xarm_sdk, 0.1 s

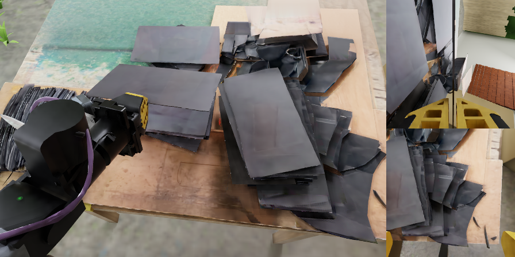R 270 -275 317, 47 1 -88, -1 -100 -2, 93. L 314 127 191, 90 -29 -34, 36 2 93, 2. Camera 67 -5 568, 47 8 -88, 8 -100 -5
right.set_servo_cartesian([270.4, -274.9, 316.9, -178.9, -27.8, -1.0])
right.set_gripper_position(849)
left.set_servo_cartesian([313.8, 127.5, 190.8, 109.8, 6.8, 74.4])
left.set_gripper_position(20)

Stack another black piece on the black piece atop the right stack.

right.set_servo_cartesian([270.3, -274.9, 317.0, -178.9, -27.8, -1.0])
right.set_gripper_position(850)
left.set_servo_cartesian([316.4, 88.3, 214.0, 107.4, 6.0, 57.0])
left.set_gripper_position(0)
